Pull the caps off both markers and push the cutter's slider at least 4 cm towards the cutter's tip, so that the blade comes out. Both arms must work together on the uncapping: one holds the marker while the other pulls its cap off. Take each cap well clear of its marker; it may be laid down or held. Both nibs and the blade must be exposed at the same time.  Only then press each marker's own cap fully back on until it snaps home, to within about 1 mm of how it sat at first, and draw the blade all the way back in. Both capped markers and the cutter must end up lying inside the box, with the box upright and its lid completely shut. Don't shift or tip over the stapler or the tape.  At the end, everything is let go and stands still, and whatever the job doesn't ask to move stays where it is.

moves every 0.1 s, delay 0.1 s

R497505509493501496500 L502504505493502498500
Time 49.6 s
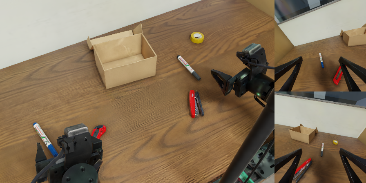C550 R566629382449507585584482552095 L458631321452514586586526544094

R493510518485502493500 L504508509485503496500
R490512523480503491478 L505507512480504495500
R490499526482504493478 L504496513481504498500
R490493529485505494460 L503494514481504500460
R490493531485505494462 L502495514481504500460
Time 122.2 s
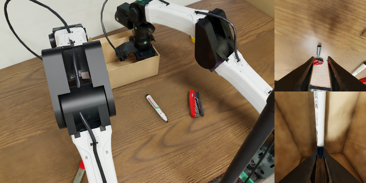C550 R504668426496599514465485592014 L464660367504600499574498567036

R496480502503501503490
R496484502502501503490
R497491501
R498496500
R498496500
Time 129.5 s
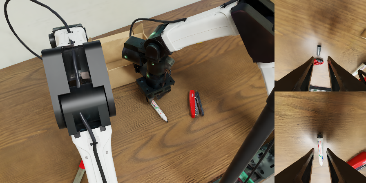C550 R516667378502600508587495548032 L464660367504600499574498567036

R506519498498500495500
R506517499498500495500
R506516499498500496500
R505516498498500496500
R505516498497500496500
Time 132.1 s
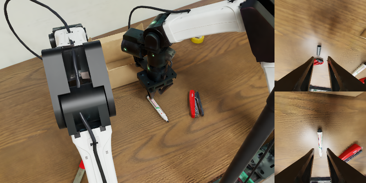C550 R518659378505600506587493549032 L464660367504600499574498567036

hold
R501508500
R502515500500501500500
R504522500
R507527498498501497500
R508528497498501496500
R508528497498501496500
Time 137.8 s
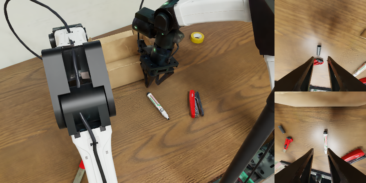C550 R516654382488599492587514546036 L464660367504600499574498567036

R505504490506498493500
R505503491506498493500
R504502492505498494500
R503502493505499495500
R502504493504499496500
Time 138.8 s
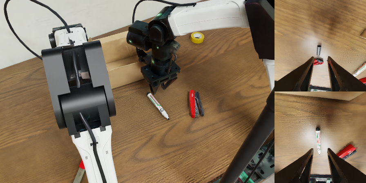C550 R520657381503600503586496550036 L464660367504600499574498567036

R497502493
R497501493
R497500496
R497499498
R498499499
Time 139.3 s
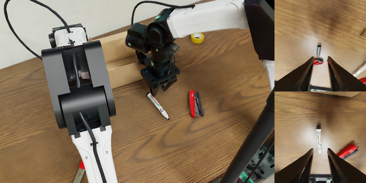C550 R520658379504600503586495551036 L464660367504600499574498567036

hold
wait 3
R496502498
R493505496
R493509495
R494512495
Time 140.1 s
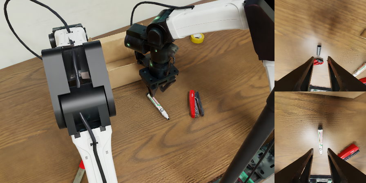C550 R518658378503600504586496551036 L464660367504600499574498567036

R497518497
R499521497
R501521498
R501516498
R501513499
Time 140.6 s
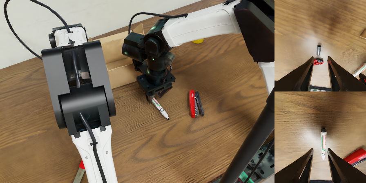C550 R517665377503600504586496551036 L464660367504600499574498567036

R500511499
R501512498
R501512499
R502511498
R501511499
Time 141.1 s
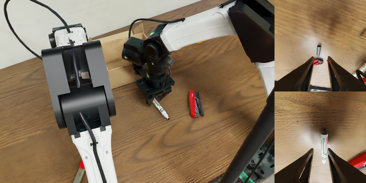C550 R517668377503600504586496551036 L464660367504600499574498567036

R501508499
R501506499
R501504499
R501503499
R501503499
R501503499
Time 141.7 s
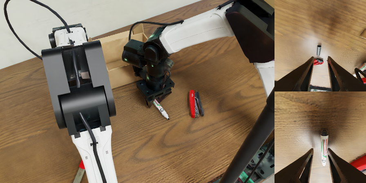C550 R517670377503600503586496551036 L464660367504600499574498567036

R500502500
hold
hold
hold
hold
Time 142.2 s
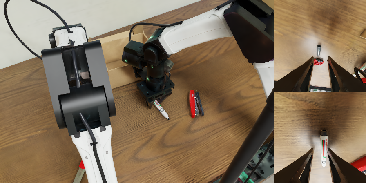C550 R517671377504600503586495551036 L464660367504600499574498567036

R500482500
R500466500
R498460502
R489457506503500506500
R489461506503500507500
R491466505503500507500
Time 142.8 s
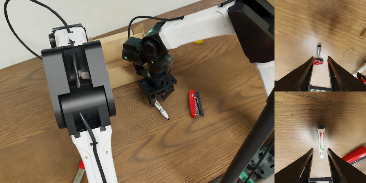C550 R519665376509600500586493551036 L464660367504600499574498567036

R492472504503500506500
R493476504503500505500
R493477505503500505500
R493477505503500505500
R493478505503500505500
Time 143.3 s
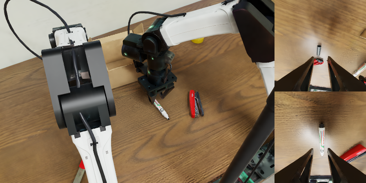C550 R519663376508600500586493551036 L464660367504600499574498567036

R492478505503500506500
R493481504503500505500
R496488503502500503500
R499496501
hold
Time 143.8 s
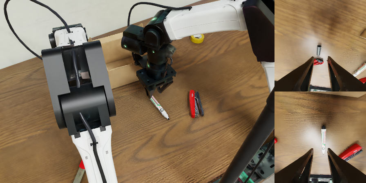C550 R517657377503600503586496551036 L464660367504600499574498567036

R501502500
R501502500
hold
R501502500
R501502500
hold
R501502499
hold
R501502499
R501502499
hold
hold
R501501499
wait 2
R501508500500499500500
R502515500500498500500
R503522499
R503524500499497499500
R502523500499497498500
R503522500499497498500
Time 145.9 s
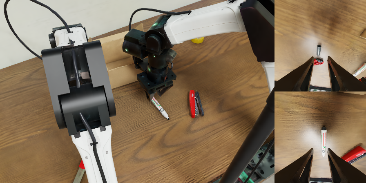C550 R516661377501600504586497552036 L464660367504600499574498567036

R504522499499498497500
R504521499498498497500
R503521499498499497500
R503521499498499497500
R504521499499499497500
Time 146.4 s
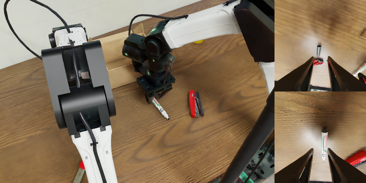C550 R516665377501600504585497552036 L464660367504600499574498567036

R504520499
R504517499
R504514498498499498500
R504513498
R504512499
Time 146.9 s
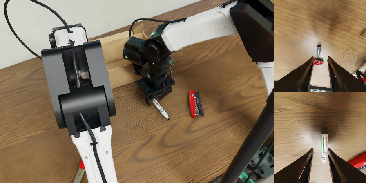C550 R517668377502600504585497552036 L464660367504600499574498567036

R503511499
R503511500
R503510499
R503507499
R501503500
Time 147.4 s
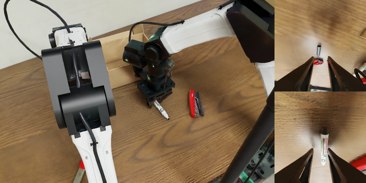C550 R517670376503600503585496553036 L464660367504600499574498567036

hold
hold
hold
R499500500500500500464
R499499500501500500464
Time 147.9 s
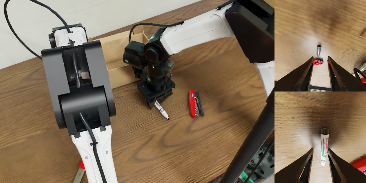C550 R517670376503600502584496553015 L464660367504600499574498567036

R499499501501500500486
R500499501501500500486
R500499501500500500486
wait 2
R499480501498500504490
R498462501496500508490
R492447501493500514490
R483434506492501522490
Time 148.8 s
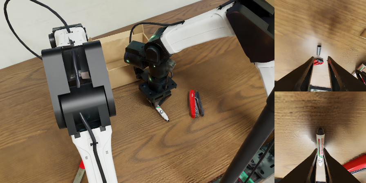C550 R519667375503600497584499554014 L464660367504600499574498567036

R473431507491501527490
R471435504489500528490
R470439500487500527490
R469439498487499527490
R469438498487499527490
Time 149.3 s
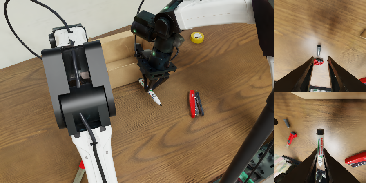C550 R510651378474595483582531548014 L464660367504600499574498567036

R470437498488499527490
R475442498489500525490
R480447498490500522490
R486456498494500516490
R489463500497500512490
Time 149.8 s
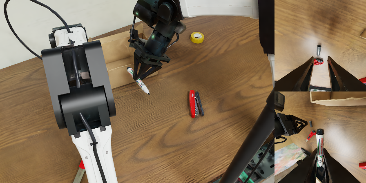C550 R502640377454583470572555542014 L464660367504600499574498567036

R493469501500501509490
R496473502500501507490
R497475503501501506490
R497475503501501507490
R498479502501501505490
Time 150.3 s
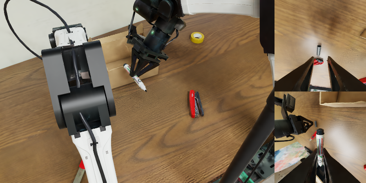C550 R500636377450581468570559541014 L464660367504600499574498567036

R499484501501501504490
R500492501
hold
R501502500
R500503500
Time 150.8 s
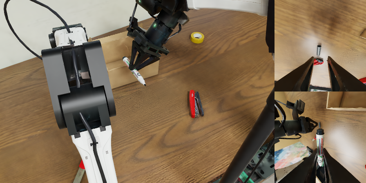C550 R500632377446579470568561541014 L464660367504600499574498567036

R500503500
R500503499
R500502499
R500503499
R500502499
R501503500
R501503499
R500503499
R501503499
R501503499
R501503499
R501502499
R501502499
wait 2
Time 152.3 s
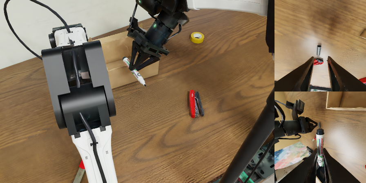C550 R500632377447579470568561541014 L464660367504600499574498567036

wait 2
L501503496500504500500
L501506493500507500500
L502510489500508500500
L502510489500509500500
L501513491500507500500
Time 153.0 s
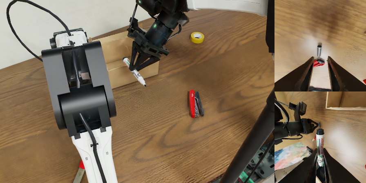C550 R500632377447579470568561541014 L465663364504600499578497563036

L500515494500505500500
L500516494500504500500
L500513494
L500512494
L500511496
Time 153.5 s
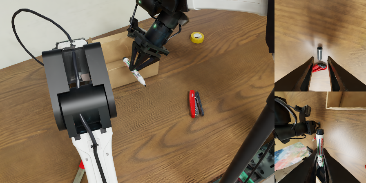C550 R500632377447579470568561541014 L465668363504600500581497559036

L500512496
L500513495
L500514494
L500515494497501499500
L500514494497501499500
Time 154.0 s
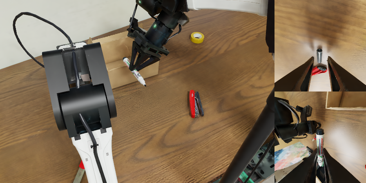C550 R500632377447579470568561541014 L465669364503600502581496559036

L500513494497500499500
L501513493496500499500
L501513493496500499500
L501512493496500499500
L501512493496500499500
L501512494496500499500
L501510495
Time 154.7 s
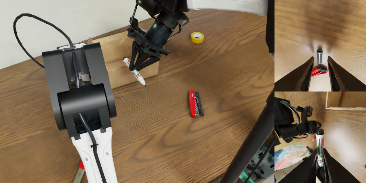C550 R500632377447579470568561541014 L465671363504600501581497559036

L500506497
hold
hold
hold
hold
L500500500500501500464
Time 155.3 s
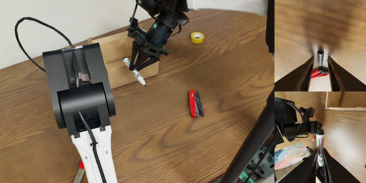C550 R500632377447579470568561541014 L465672362504600499581497559036

L500500500500501500464
L500500500500500500487
L500500500500500500487
L500500500500500500487
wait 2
L505482492502501498490
L510463484503501495490
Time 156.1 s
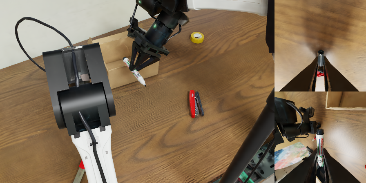C550 R500632377447579470568561541014 L465672362504600499581497559014

L516449474506502492490
L519438475512502491490
L524436472514503489490
L528441467514503487490
L531446466513504485490
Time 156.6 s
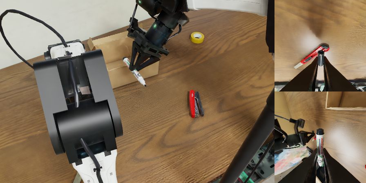C550 R500632377447579470568561541014 L472653347516599504581485557014

L533448466513504485490
L540453476514504485490
L545458484514504485490
L549468496512504485490
L552476503511504485490
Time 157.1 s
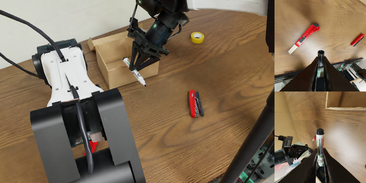C550 R500632377447579470568561541014 L484637336532593516578464551014

L551481506509503487490
L549483510508501487490
L549483515508500488490
L548485515507500488490
L535487508505499490490
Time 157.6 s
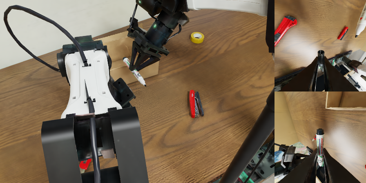C550 R500632377447579470568561541014 L502634341545587522575450543014

L529487508504499490490
L526486512505499491490
L527486514506501491490
L525487512504501491490
L519490508502501493490
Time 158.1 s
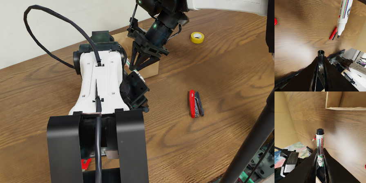C550 R500632377447579470568561541014 L509632346552581527570442541014

L515490509502501494490
L513488511504501494490
L512487513505501494490
L512486513505502495490
L512485513505502495490
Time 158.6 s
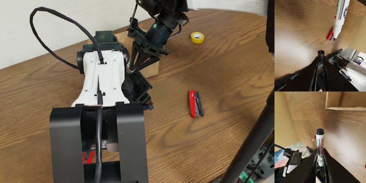C550 R500632377447579470568561541014 L511633348555579526568439542014

L512484515506502495490
L511483514506502495490
L511483511505502496490
L510484509504501497490
L509484508505501497490
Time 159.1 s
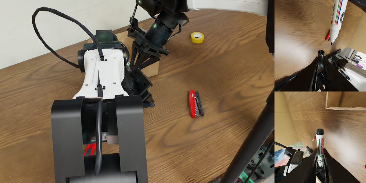C550 R500632377447579470568561541014 L512632350557578527566437541014

L509484507505501497490
L509485507504502498490
L507487505504501498490
L504491503
L502496500
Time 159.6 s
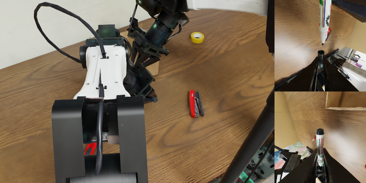C550 R500632377447579470568561541014 L514629352559576529565435538014

L501497500
L500497500
L500497500
L500497500
L500497500
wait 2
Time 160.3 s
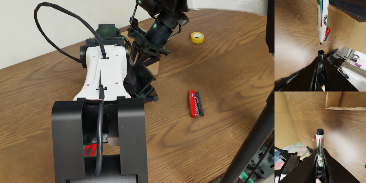C550 R500632377447579470568561541014 L514629352559575529565434538014

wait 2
L499501500
L499502501
L498502503
L497502504
L496502507
L494502509
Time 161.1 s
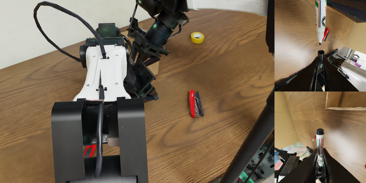C550 R500632377447579470568561541014 L514628353559575531565433537014

L492505511
L492509512497501500490
L489509514
L486507517
R500499498 L483506519
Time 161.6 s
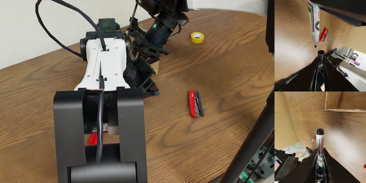C550 R500633379447580472568560541014 L515627355562574527564433537014

R500499497 L480507520500498503490
R499499495 L478507519501497504490
R499498494 L477508519502497506490
R499498486495497500490 L471507521504496508490
R498498478492495500490 L467507524506494510490
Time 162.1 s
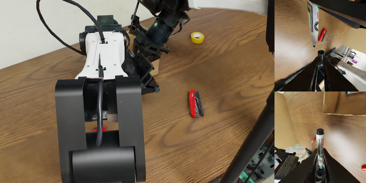C550 R501633381446580474569559541014 L515626358564572525562431537014

R497497468489494501490 L461506526507493512490
R497496462486493501490 L458506529508492514490
R498496458484492501490 L455506530508491515490
R498496453483491500490 L452505532509491517490
R498495450482491500490 L450505534510490518490
R498495448481491500490 L447505536510489518490
R498495446480490500490 L446505536510489519490
R499495444479490500490 L444504538511488520490
R499494441478489500490 L441504539512488521490
R499494438477489500490 L439503541512487521490
R499494438477489500490 L439503540512487521490
R499494438477489500490 L439503540512487521490
R499494438477489500490 L439503540512487521490
R499494438477489500490 L439503540512487521490
R499494439477489500490 L439503540512487522490
R499494438477489500490 L439504540512487522490
R499494439477489500490 L439504540512487522490
R499494438477489500490 L439504540512487522490
R499494438477489500490 L439504540512487522490
R499494438477489500490 L439504540512487522490
R499494438477489500490 L439504540512487522490
R499494439477489500490 L439504540512487522490
R499494438477489500490 L439504540512487522490
R500500500500500500490 L500500500500500500490
hold
R500500496 L496500504
R500500495 L495501504
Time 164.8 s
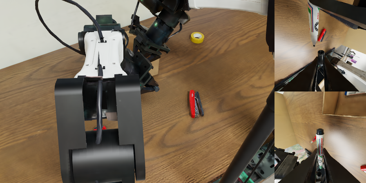C550 R501633381446581475569559542014 L515626358565572526562431537014

R500500495496498500490 L496501502503497506490
R500500495494497501490 L496502500504495510490
R499498492494498501490 L495503491503495509490
R493497495497499503490 L496510478496495506490
R494498495 L498513476494497504490
R494498496 L499513479495498503490
